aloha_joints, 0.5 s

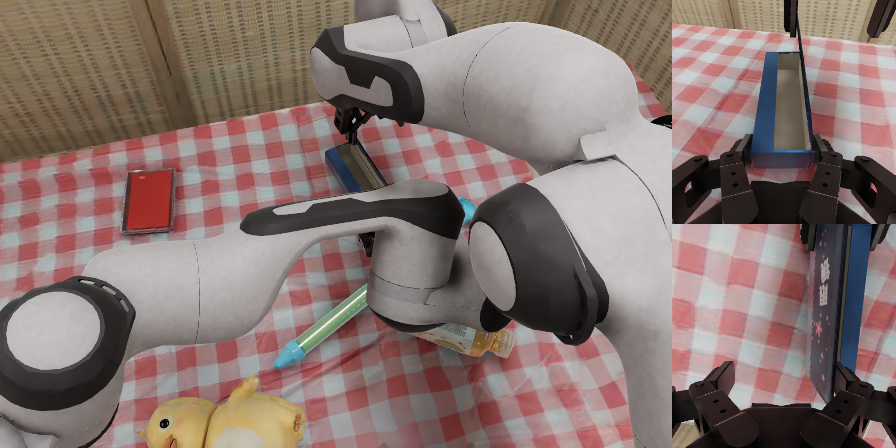R joints 6 50 0 -75 0 125 126, 741 -176 74, 0 0 -100, -25 97 0, 85. L joints 13 88 -72 -104 145 88 -159, 605 -151 25, 80 21 -57, 25 -97 0, 50. Camera 117 31 867, 50 -11 -86, -22 -98 0
[0.223, 1.530, -1.248, -1.810, 2.525, 1.544, -2.770, 0.59, 0.101, 0.867, -0.004, -1.312, 0.005, 2.176, 2.203, 1.00]

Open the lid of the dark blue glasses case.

[0.223, 1.530, -1.248, -1.811, 2.525, 1.544, -2.770, 0.12, 0.102, 0.860, -0.004, -1.324, 0.004, 2.182, 2.207, 1.00]
